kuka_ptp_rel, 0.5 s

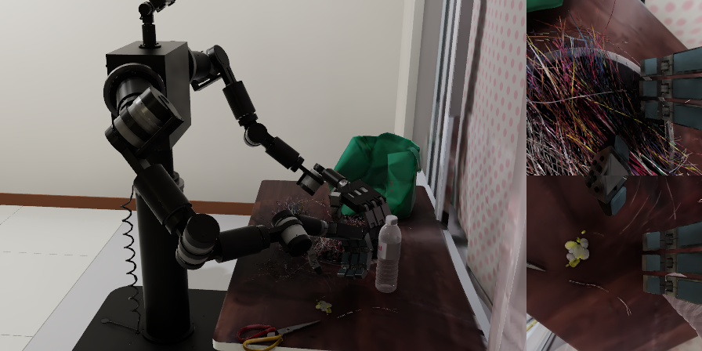R joints 131 -42 -136 -74 77 26 -47, 504 -233 55, -9 -43 -90, -97 -16 17, 55, tips -111 -59 135, -117 -121 135, -93 -142 135, -69 -160 128. L joints -118 -89 -126 28 -80 -56 -37, 595 57 39, 4 12 -99, 95 -31 0, 49, tips -112 62 133, -113 119 135, -89 138 135, -64 155 126. Camera 463 -1776 913, -9 93 -34, 99 10 0

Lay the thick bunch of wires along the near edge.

R: GRIP(54.2)
L: PTP_REL {A1 -0.69, A2 0.50, A3 -0.54, A4 -2.76, A5 -0.78, A6 0.06, A7 2.36}
L: GRIP(47.6)
